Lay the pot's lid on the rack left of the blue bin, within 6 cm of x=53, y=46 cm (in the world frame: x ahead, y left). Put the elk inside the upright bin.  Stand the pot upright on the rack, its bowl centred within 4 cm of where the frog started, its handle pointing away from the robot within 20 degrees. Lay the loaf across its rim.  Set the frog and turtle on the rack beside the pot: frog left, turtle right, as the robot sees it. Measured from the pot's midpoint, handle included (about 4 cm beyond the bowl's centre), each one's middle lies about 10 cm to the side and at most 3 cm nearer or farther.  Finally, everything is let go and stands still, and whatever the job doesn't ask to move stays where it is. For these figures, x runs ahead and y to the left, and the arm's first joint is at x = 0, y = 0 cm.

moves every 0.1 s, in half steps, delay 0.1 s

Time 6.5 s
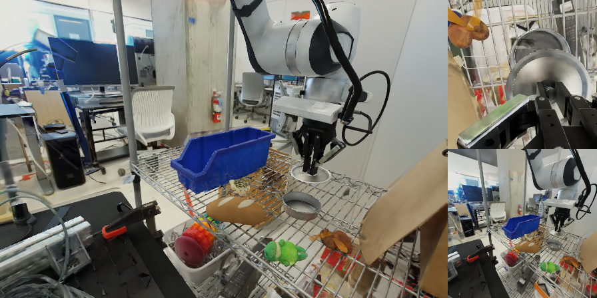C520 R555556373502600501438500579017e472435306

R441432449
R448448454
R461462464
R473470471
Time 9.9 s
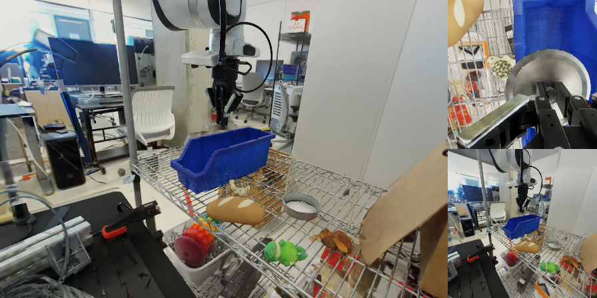C520 R493539408497600501433498574017e447420312

R373498611500440500490
R379508616502434501490
R385516617504434502490
R414556596504436502490
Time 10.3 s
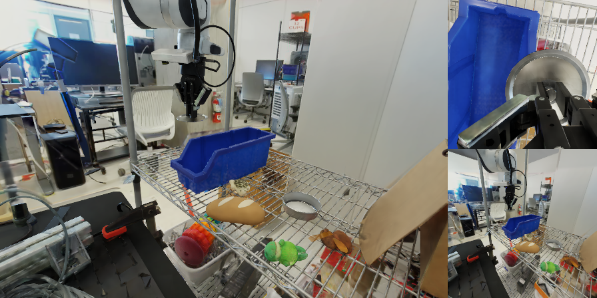C520 R470538424496600501415496552017e443424318

R439594576504438502490
R471642548503436503490
R491674535507434503490
R503680529509442504490
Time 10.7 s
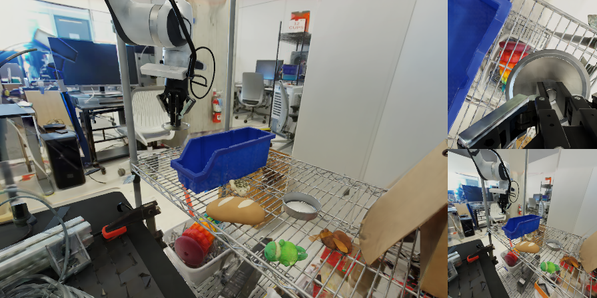C520 R459554430493600499403494525017e443434326

R505674528510454502490
R505636528508468501490
R505604530508480501490
R506564531509486499490
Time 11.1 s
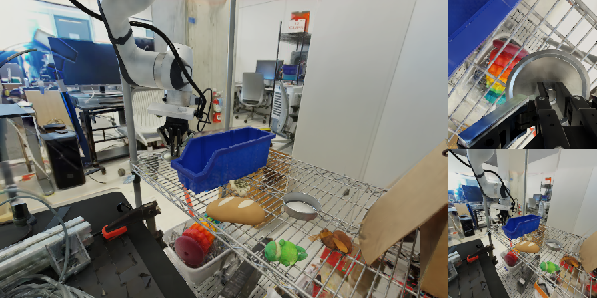C520 R458580430492600498401492509017e446447333

R506540531509490499490
R508518527509492499490
R507506525507492499490
R508500523507492499524
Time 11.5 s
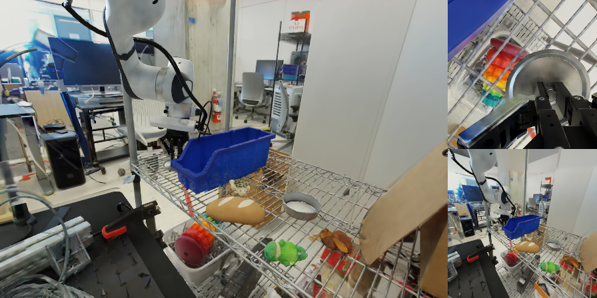C520 R459585431492600499401492508017e447452335

R506498522507492499524
R505498519507492499523
R504500517505492498513
R503502512504494500500
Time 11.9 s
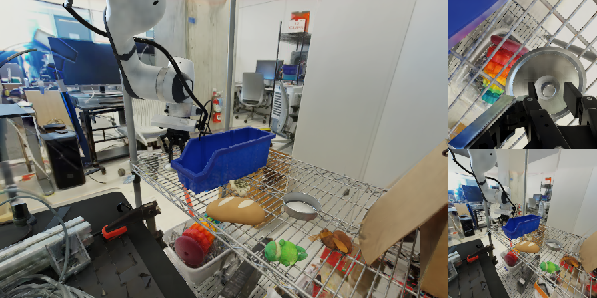C520 R459584433492600500400492506041e447453335

R503504508
R505504504
R504502502
hold
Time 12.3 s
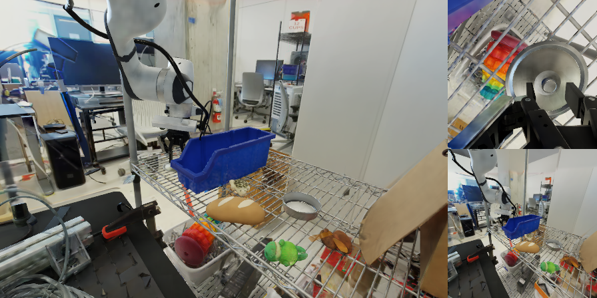C520 R459585434492600501400492504040e447454335

hold
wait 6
R502480496
R503462497
R506418496500504500500
